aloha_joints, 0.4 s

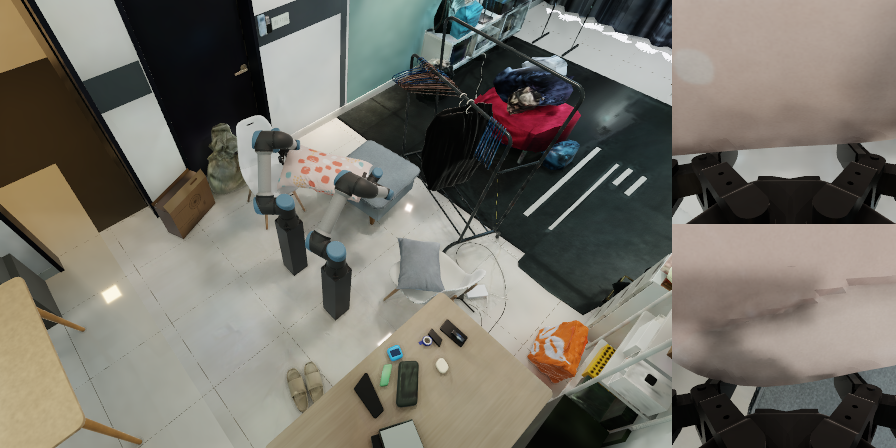R joints -165 -38 83 -144 -71 -106, 659 153 526, 4 35 -93, 84 49 22, 82. L joints -133 -48 94 -134 -99 -258, 369 790 548, 9 -13 -99, -82 -57 1, 85. Camera -817 -1176 2728, 39 45 -80, 75 -66 0
[-2.316, -0.838, 1.642, -2.335, -1.723, -4.498, 1.00, -2.875, -0.659, 1.455, -2.509, -1.238, -1.845, 0.97]

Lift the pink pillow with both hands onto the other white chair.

[-2.284, -0.859, 1.665, -2.336, -1.722, -4.489, 0.99, -2.849, -0.665, 1.441, -2.491, -1.229, -1.857, 0.97]
